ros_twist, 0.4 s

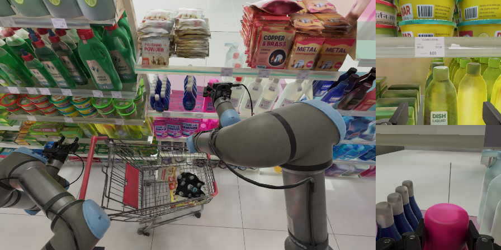R 790 -185 -110, 96 15 -22, 16 -99 0, 47. L 645 695 -463, 100 -4 -3, -4 -100 1, 87. Camera 73 -89 511, 59 3 -81, 5 -100 0

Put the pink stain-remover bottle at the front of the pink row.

right_twist: {linear: {x: 0.000, y: 0.000, z: 0.038}, angular: {x: 0.00, y: 0.00, z: 0.00}}
right_gripper: {position: 0.007}
left_twist: {linear: {x: 0.000, y: 0.000, z: 0.000}, angular: {x: 0.00, y: 0.00, z: 0.00}}
left_gripper: {position: 0.087}
